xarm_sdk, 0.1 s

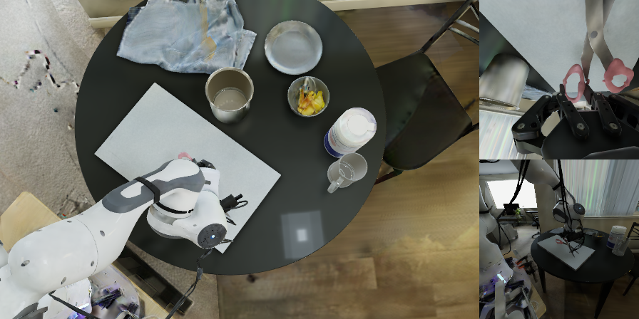R 528 -64 142, 31 58 -76, -94 32 -13, 39. Camera 455 -314 1327, 15 12 -98, 63 -78 0
arm.set_servo_cartesian([527.6, -64.0, 141.8, -170.0, 39.6, -102.7])
arm.set_gripper_position(378)

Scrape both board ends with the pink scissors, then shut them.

arm.set_servo_cartesian([509.5, -98.4, 144.5, -168.4, 42.4, -106.6])
arm.set_gripper_position(5)
